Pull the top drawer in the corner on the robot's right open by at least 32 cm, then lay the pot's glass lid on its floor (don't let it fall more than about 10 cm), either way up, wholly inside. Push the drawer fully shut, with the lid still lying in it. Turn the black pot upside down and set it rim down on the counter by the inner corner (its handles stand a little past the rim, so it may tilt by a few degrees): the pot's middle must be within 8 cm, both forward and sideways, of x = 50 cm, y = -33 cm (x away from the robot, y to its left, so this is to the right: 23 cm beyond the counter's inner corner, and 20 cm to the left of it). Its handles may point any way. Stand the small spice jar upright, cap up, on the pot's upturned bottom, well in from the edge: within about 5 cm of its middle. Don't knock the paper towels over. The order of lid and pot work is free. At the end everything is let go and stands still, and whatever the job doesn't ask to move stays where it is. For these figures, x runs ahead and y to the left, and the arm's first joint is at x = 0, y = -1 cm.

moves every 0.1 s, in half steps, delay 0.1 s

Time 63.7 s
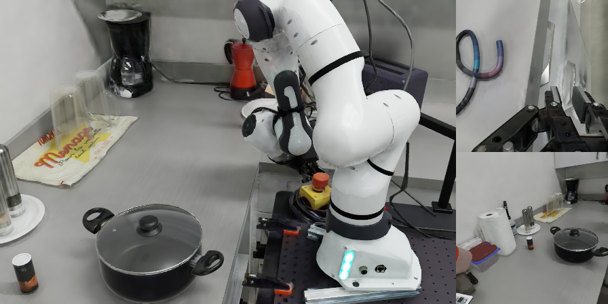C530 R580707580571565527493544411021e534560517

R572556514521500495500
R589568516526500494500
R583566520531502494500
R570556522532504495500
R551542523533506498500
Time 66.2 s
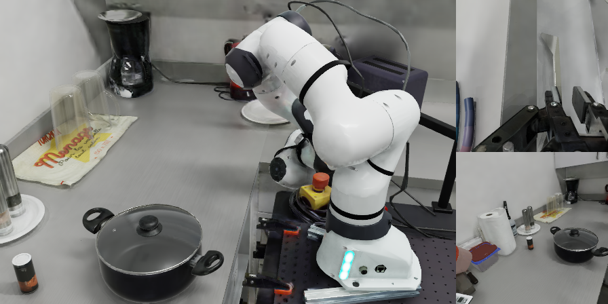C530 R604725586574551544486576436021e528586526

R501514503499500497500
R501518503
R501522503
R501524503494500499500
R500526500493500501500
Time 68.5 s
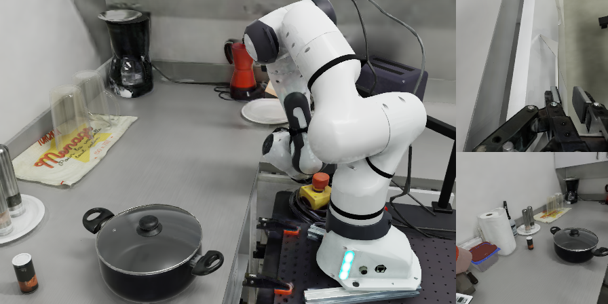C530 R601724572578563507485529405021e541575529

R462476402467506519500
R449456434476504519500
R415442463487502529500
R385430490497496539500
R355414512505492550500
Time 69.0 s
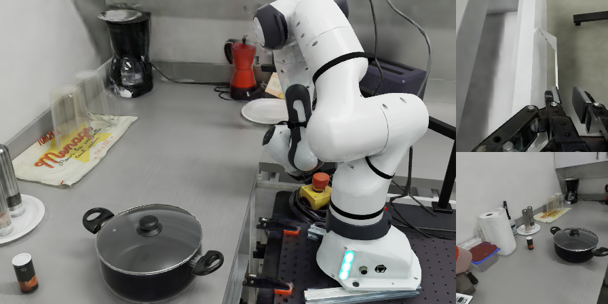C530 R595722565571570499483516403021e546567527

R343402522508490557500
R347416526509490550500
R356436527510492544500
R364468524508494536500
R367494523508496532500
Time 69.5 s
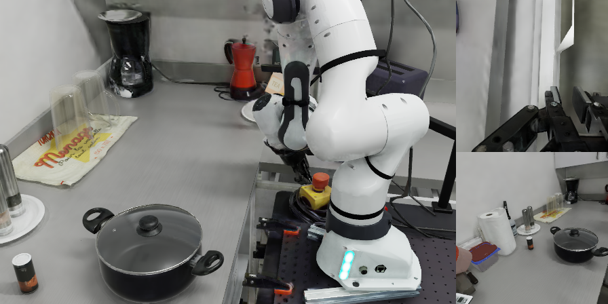C530 R566710575545588511483521404021e550553520

R369510527507498529500
R371518537508498527500
R391520534506500522500
R408522527507500517500
R440518515503502511500
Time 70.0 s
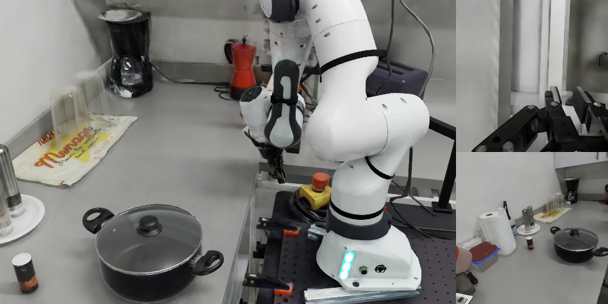C530 R547711581531593517482523404021e548553520

R461514504
R478508499
R482504495
R485502494
R484502491
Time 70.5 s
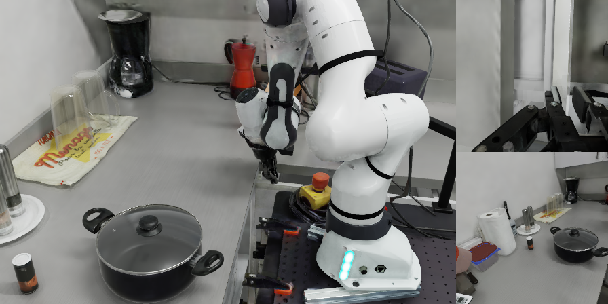C530 R542713583529594518481524405021e547555521

R486502492
R490502493
R496500495
hold
R504498497
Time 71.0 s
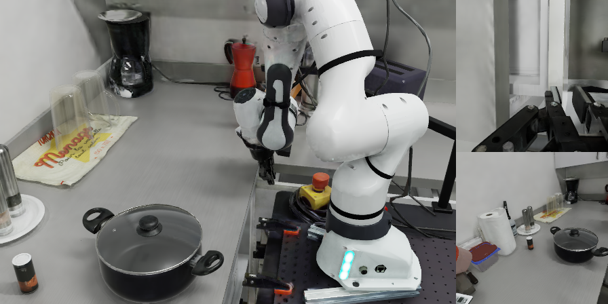C530 R540714583528594518480524405021e546556521

R505498498
R505498498
R505498498
R505498498
R505498498
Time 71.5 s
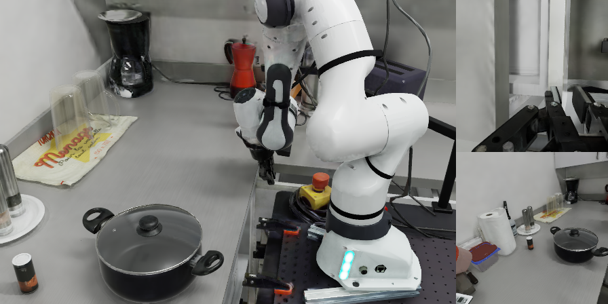C530 R540714583528594518481524405021e546556520

R505498498
R503498499
hold
hold
hold
R502506505500500500530
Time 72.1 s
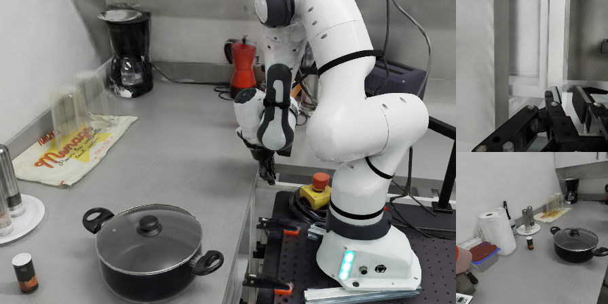C530 R540714582528594518481524405021e546556521

R501514510500500500530
R502524513500498500527
R502534517500498500517
R499544518500498500508
R496550520
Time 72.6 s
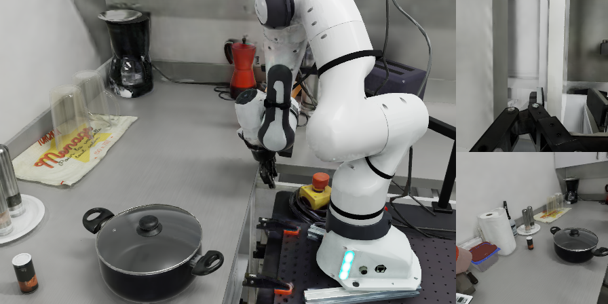C530 R542715582528594517481523405051e546557521

R492548514
R492542507
R490534501500500500500
R488524496
R484516484497500501500
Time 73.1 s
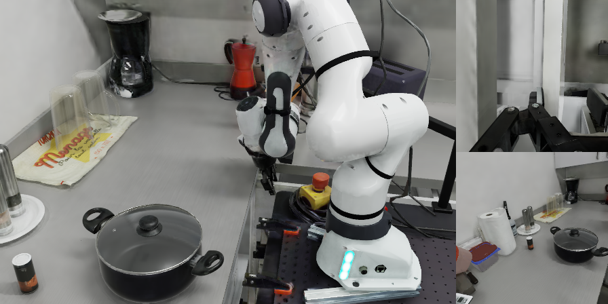C530 R542721582528595516481521404051e545561524

R480512469494500503500
R473512440485500506500
R466510411477500508500
R463508384474500511500
R459506366472498510500
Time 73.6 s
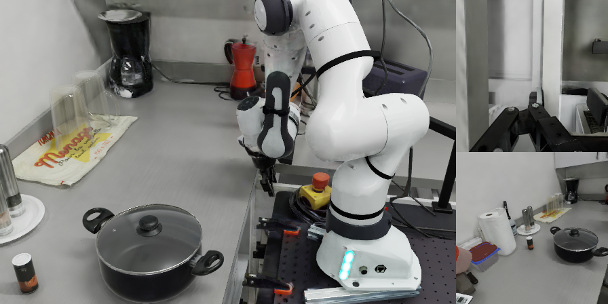C530 R541721579526596512480517403051e546560524

R461504358475498509500
R462502356477498505500
R464500360482498504500
R466498366487500502500
R466496370490500501500
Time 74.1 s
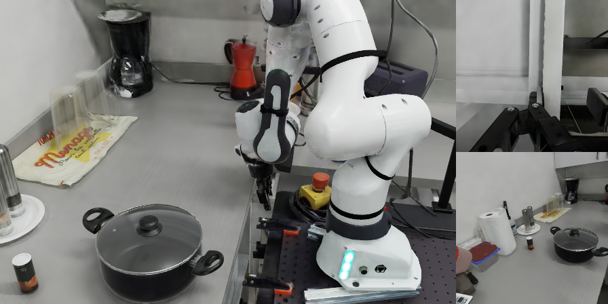C530 R536722559521598500481504402051e549557522

R467496373493502501500
R468494374
R469494376
R470494379497502501500
R471494382
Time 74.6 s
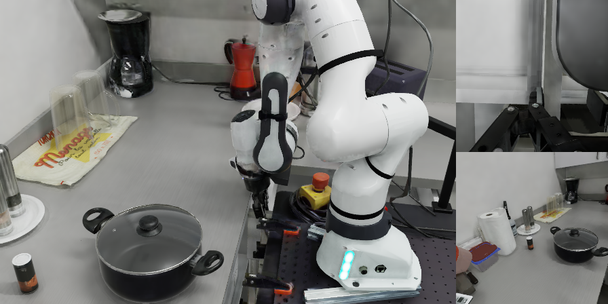C530 R532722540521598495481499402051e543554518

R472492392
R475492403
R480492423
R483492439
R487492461
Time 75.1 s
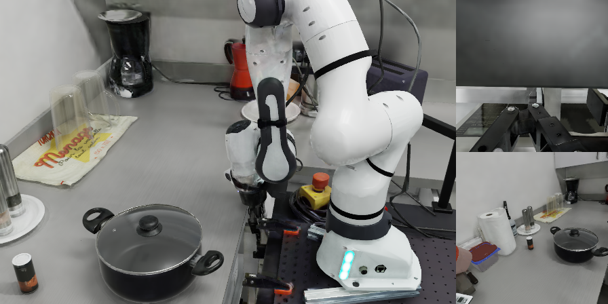C530 R528722523521598493481497402051e535553513

R491492479e495492488
R492492489
R494492494
R494492494
R495492497
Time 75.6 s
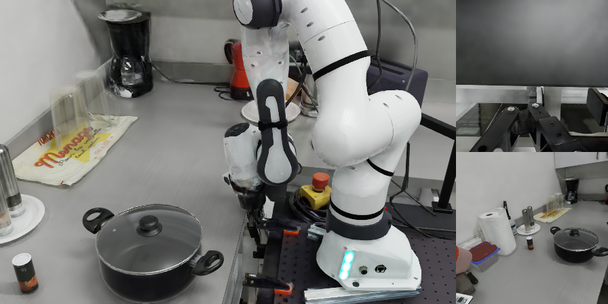C530 R527722520521598494481498402051e533553511

R495492497
R495494497
R497494496
R497496496
R499498497
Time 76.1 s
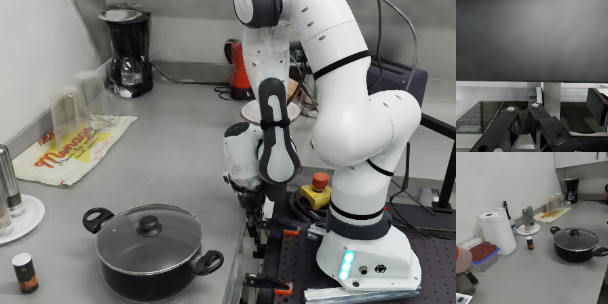C530 R527722520520598495481498402051e534552511

hold
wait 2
R496468500
R493436505
R485382508
R483338514
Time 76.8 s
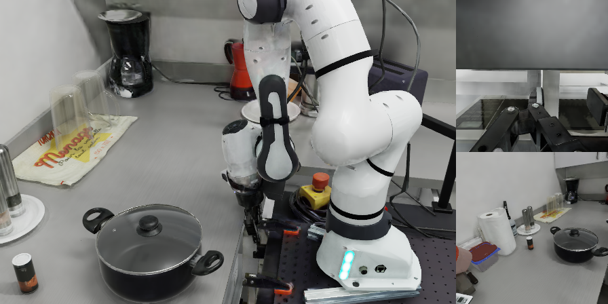C530 R525718520520598495480499402051e537549508

R477310505497498496500
R476296498499496493500
R467298485500496491500
R458306473500494491500
R438322459499494488500
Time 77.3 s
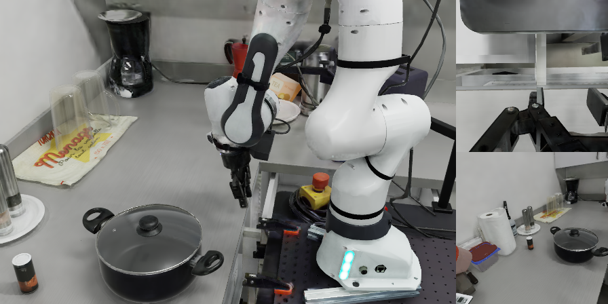C530 R516687520522597494478498402051e553528486

R420334450499494488500
R391362432495496484500
R367384419492496482500
R346418403487500477500
R334444392484502475500
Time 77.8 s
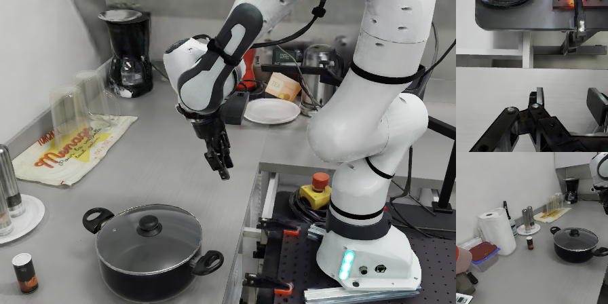C530 R502659509534594498482505402051e557522462

R325466387481504472500
R320480387478506470500
R314502395479506468500
R309520399477508467500
R317542410479508468500
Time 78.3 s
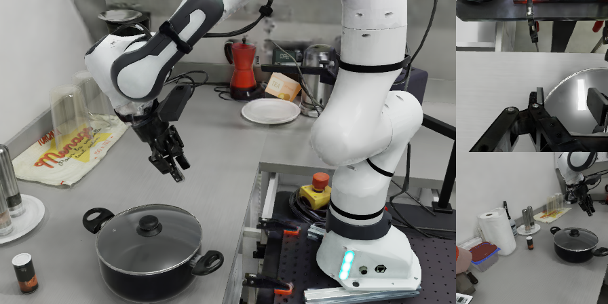C530 R473649486551586497483506402051e541530475

R327556420479508471500
R359560442482508474500
R388556460485506478500
R425542480486506483500
R452528492490506490500
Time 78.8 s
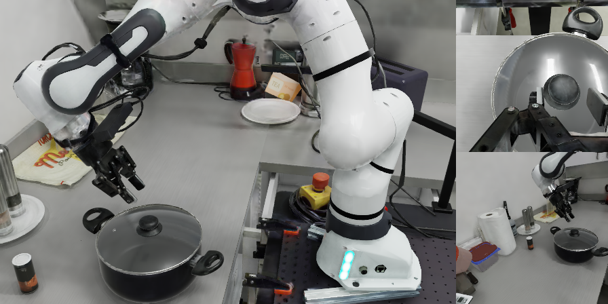C530 R453654475561579492482503402051e520546487

R468518501490504493500e462542502
R478512504493502496500
R482510499493502496500
R485510494490500497500
R488510493490502497500
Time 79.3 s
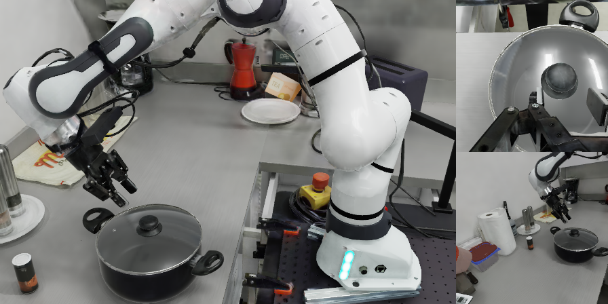C530 R449656475563577491481504402051e514552487

R489510494490502497500
R494506499494502499500
R496502500
hold
R501494498
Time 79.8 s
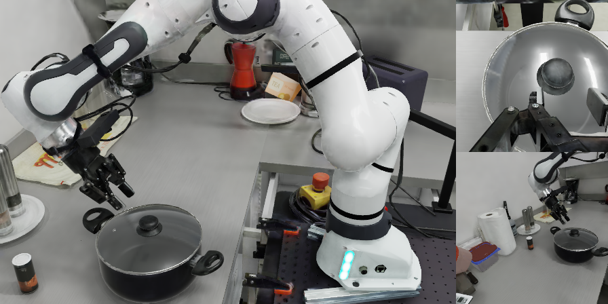C530 R448658474564576487480500402051e512554487

R503494499
R503496499
R504496500
R504496500
R504498502
R504498502
R504498502
R504498502
R504498500
R506498501
R506500501
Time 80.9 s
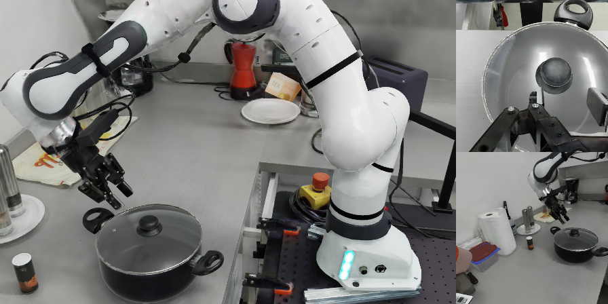C530 R447657474563576487480500402051e512554487

R504502500
hold
hold
hold
hold
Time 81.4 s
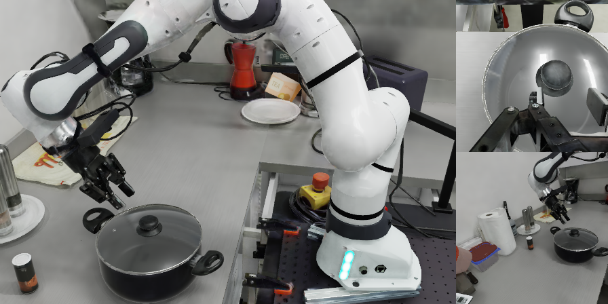C530 R448657474564576487480500402051e512554487

hold
R512518499499500502518
R527534496499500502518
R539548491499500502516
R546556491499500502506
R547556489
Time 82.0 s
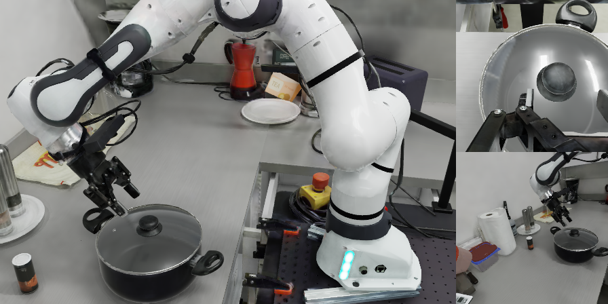C530 R453663473564576487480500402069e513553488

R544552490
R539544491
R533538493
R520524497
R510512499
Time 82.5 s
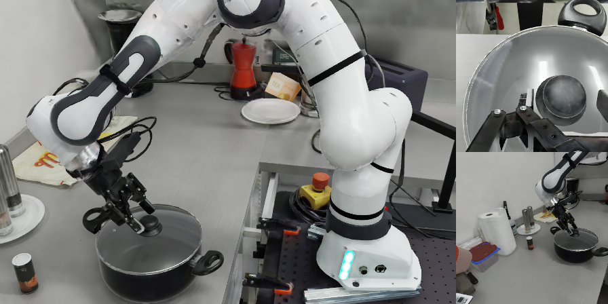C530 R460671472564575486480499402069e515552489

hold
R495500502
R495500502
R493502501
R495502502
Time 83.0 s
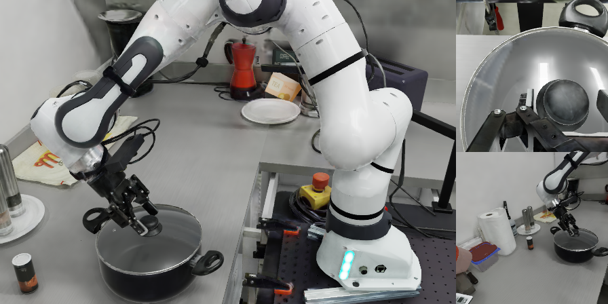C530 R461671472564576486480499402069e516551489

hold
hold
hold
hold
hold
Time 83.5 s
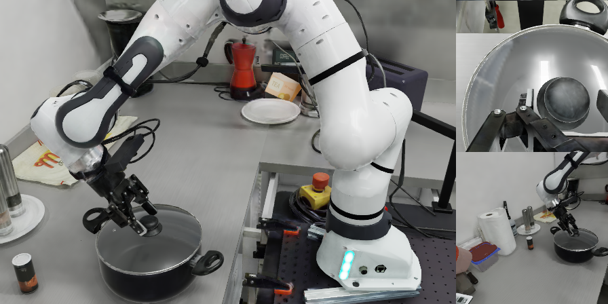C530 R460672472563576487480499402069e516551489

hold
hold
R499500497500500500460
R499500497500500500460
R499500497500500500460
R499500497500500500460
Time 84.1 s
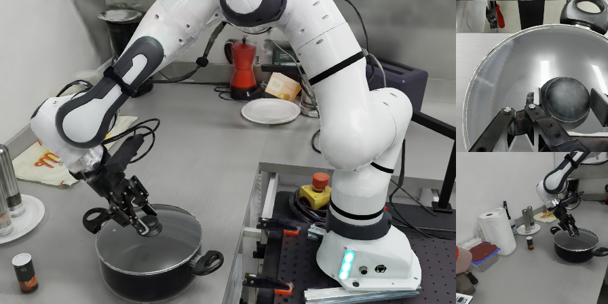C530 R460672472563577487480500402051e516551489

R500500500501500498460
R500500500501500498460
R500500500501500498460
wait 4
R504472502
R505442503
R516412525
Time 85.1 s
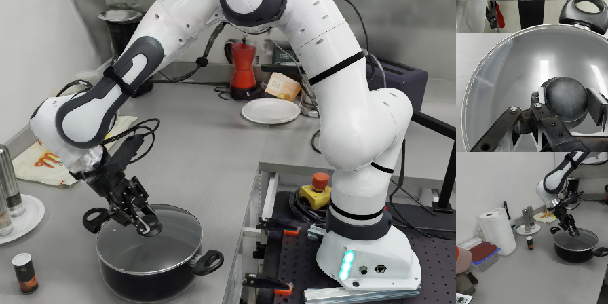C530 R460671472563577487480500402047e516550489

R527382547
R546390595
R562412634
R578440658492500502490
R587460672491498500490
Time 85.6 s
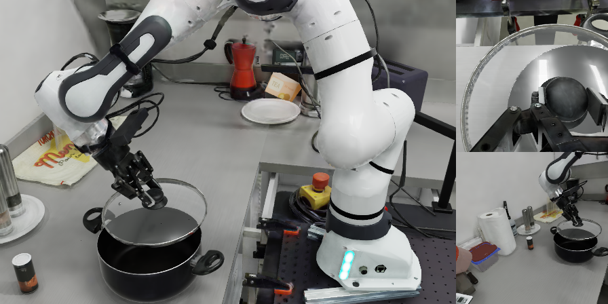C530 R464659485563577489479504402047e523544489

R593472673493496501490
R591476668496496500490e551470507
R596480659497498501490e548470503
R597482653502498501490
R604490645505500503490
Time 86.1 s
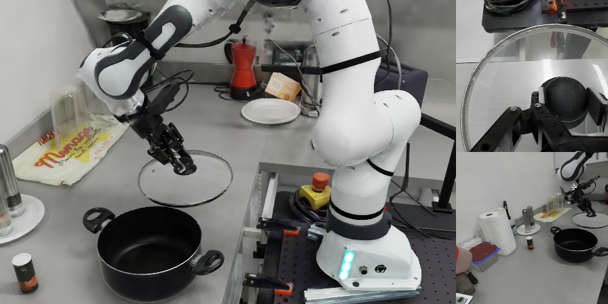C530 R480658517564576488477504403047e531541494

R613496641507500504490
R621504634512504504490
R630510630514504503490
R633514624515506501490
R635514621515506501490
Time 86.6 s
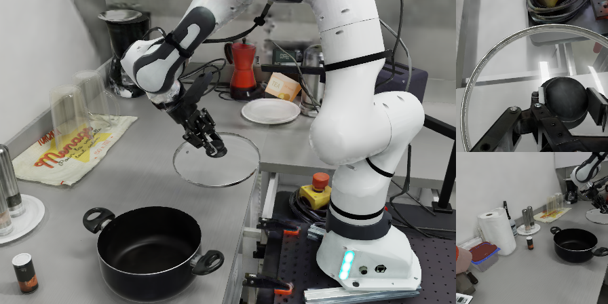C530 R500661545564576492471514405047e538539498

R636516619517508502490
R635516621518508501490
R624512611518508501490
R613512602517508502490
R583508577512506502490
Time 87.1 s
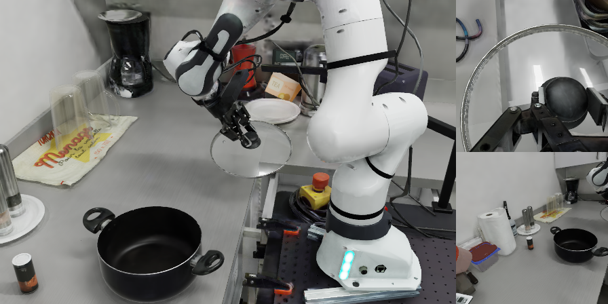C530 R524667568565576497466525410047e544539502

R560506557511504501490e511500506
R533502532506502501490e502500501
R514500517
R503496506
R500494504
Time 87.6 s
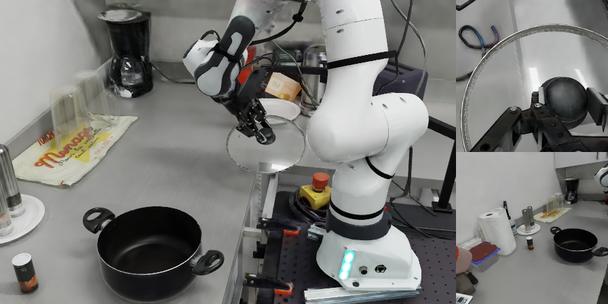C530 R534668576564576499462530412047e547539504

R502494505
R506494506
R506494506
R504494505
R503494504
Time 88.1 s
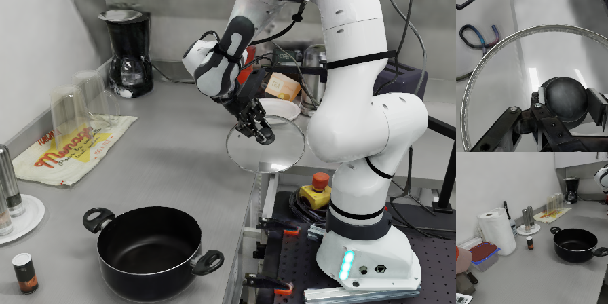C530 R534668576564576499462531413047e546539504

R500494500
R500494500
R500494500
R500494500
R500496500
hold
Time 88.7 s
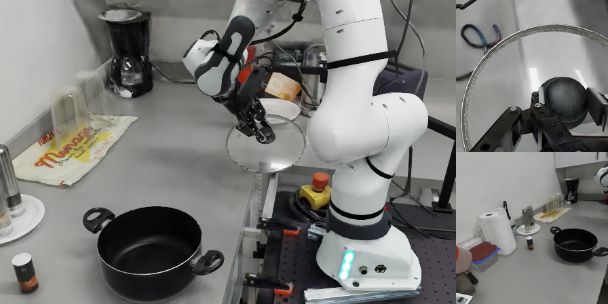C530 R534668577564577500463531412047e546539504

hold
hold
hold
R528514495504504500490
R557528492511508501490
R593546489521514502490
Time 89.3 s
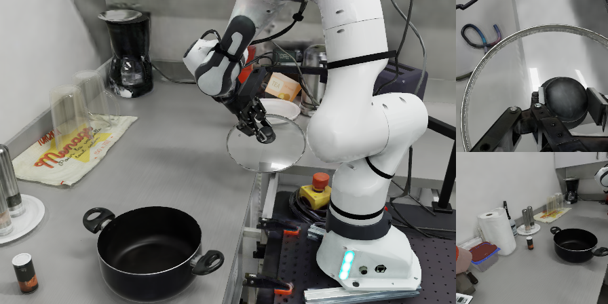C530 R535668577564577500463531412047e547539504

R620560485528520504490
R629566476531522505490
R628568469531524505490
R596566449530524507490
R566562433527524508490
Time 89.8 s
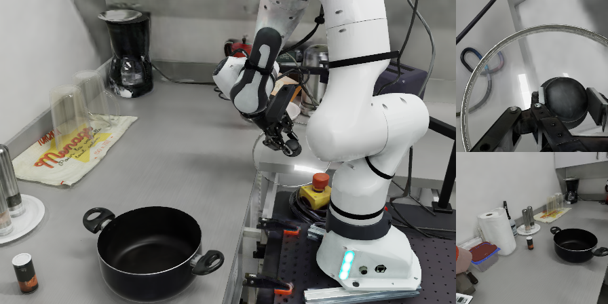C530 R557680575564577505455543421047e551538504

R534560421520522509490
R516556416515520510490
R513548434497516510490
R518544455481514510490
R521540475469512511490
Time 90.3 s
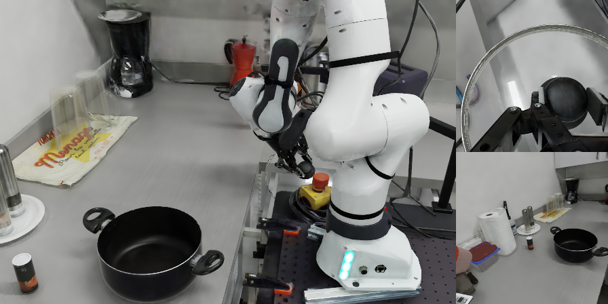C530 R564690561561579504446545429047e553538505

R522544485459512512490
R518548492457510513490
R515552494452510513490
R514554492451510510490
R512556491450510509490
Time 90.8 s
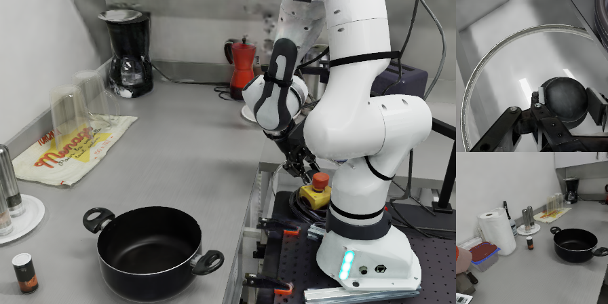C530 R570696557555581480441522423047e556542511

R510578499455500507490
R511600506460492506490e495598586
R508626514470484504490e482612588
R507642517479478500490
R507654524487472500490
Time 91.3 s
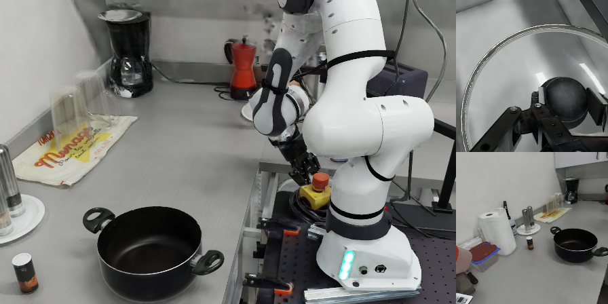C530 R573709557554578468446503416047e556554522

R511658531494466499490
R512656532495464497490
R514654533496464498490
R513630527496470498490
R510610524497478496490
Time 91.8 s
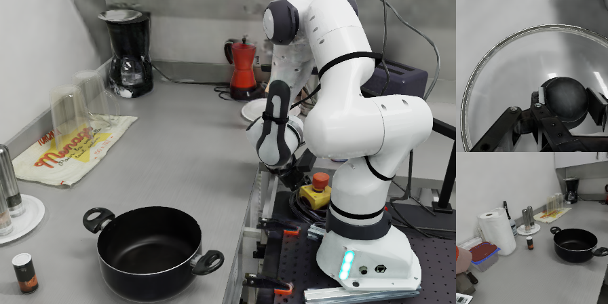C530 R575730561560577478465500406047e552570531

R508576515499486497490
R505550512499494497490
R503532506
R503522504
R503518499
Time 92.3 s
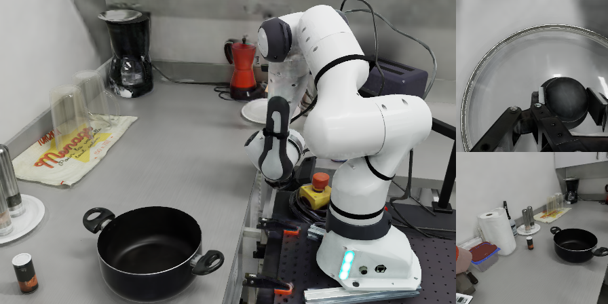C530 R576740564562577482472500404047e549580534

R503520495
R504518493
R503516495
R502510496
hold
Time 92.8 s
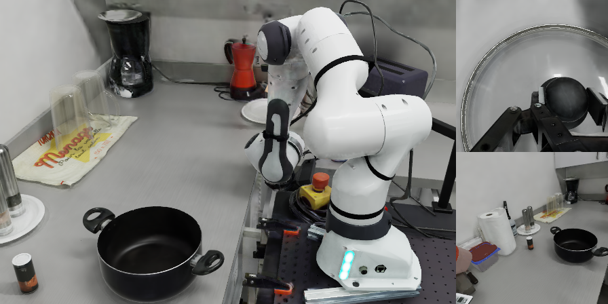C530 R576742563562576482472499404047e549582535

hold
R500494500
R500494500
R499494497
R499494497500502500520
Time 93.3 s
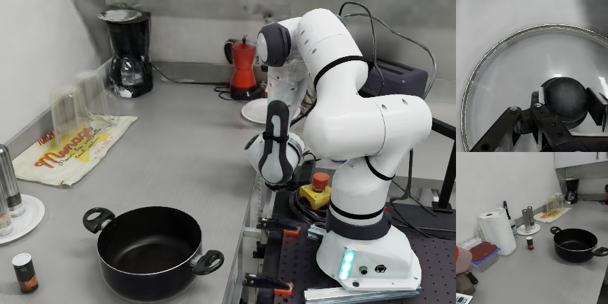C530 R576743564562576482473500404047e549583535

R499494497500502500520
R499494497500502500520
R497498496502500501513
R497502494
R496504491
